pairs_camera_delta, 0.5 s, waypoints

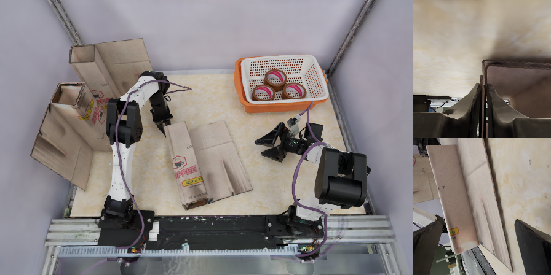R 217 36 985, -78 -20 59, 42 52 74, 87. L -170 -17 1074, 13 74 66, 96 -26 9, 7. Camera 961, -3 -49 -87

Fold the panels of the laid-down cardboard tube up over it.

R: position x=-12 y=+4 z=+2 rotation rx=-0.2 ry=-0.7 rz=-4.0 | L: position x=-3 y=+0 z=+1 rotation rx=+0.5 ry=-0.6 rz=+0.9 grip=-7
